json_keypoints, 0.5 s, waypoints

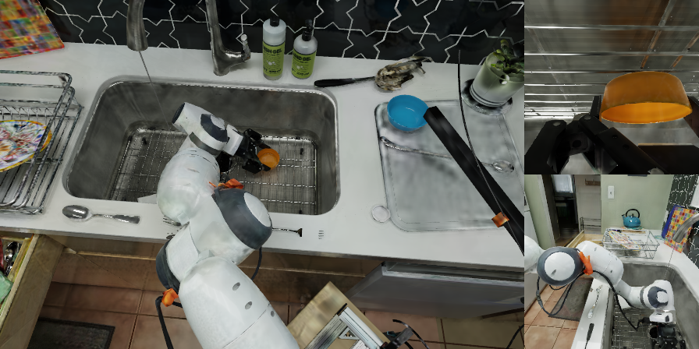R 556 -419 51, -50 -54 -68, 73 -69 0, 77. Camera 134 -13 1012, 36 -32 -88, -67 -74 0
{"arm": {"points": [616.8, -354.7, 132.2, 521.1, -385.7, 50.9, 591.3, -452.1, 51.0]}}

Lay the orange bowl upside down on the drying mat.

{"arm": {"points": [585.7, -330.6, 286.7, 496.6, -388.6, 224.5, 543.6, -406.8, 199.6]}}
